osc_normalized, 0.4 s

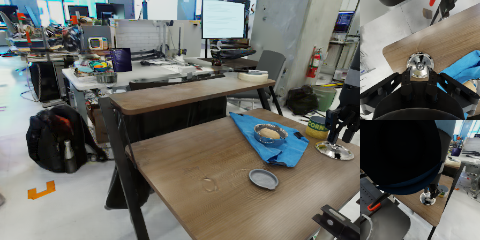R 507 -250 48, 0 0 -100, 32 95 0, 42. Camera 275 434 340, 77 -47 -43, -50 -86 4

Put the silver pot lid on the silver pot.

[0.008, 0.001, -0.037, -0.003, 0.000, 0.003, 0.01]
